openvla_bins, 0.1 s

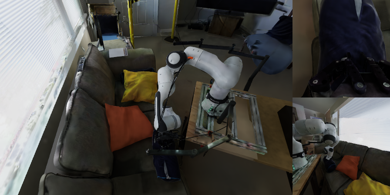R 144 394 1068, 2 96 30, -100 2 -2, 25. Camera 1360, 0 -67 -75

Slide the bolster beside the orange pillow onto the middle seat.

131 121 134 128 126 126 0
